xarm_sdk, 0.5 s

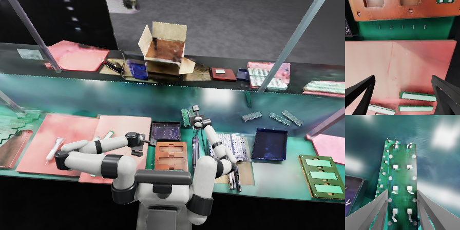R 584 -181 97, 63 18 -76, 29 -96 2, 44. L 291 173 168, -5 -1 -100, -100 -1 5, 89. Camera -154 -23 1235, 56 0 -83, 4 -100 3
right.set_servo_cartesian([583.6, -181.0, 97.0, 178.7, -40.8, 17.7])
right.set_gripper_position(412)
left.set_servo_cartesian([291.3, 173.3, 168.1, 177.4, -0.8, -89.6])
left.set_gripper_position(845)

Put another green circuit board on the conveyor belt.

right.set_servo_cartesian([637.3, -188.2, 41.8, 180.1, -41.6, 10.3])
right.set_gripper_position(310)
left.set_gripper_position(844)
